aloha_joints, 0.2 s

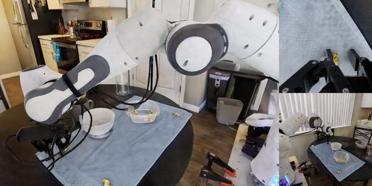R joints 28 63 -2 -62 3 124 68, 686 350 16, 0 1 -100, 67 74 1, 34. Camera 130 571 502, 53 -74 -41, -82 -58 -1
[0.491, 1.101, -0.036, -1.073, 0.052, 2.162, 1.193, 0.39]

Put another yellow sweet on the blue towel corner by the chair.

[0.493, 1.035, -0.040, -1.116, 0.051, 2.134, 1.200, 0.38]
